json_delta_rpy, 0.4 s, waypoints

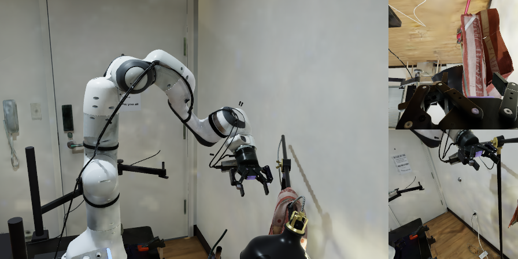R 496 -132 300, -8 -77 -63, 100 -10 0, 81. Camera -24 -1216 850, 26 93 -26, 96 -27 0

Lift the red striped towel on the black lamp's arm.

{"arm": {"position": {"x": 30.3, "y": -34.3, "z": -79.0}, "rotation": {"roll": -18.9, "pitch": 1.9, "yaw": 1.6}}}
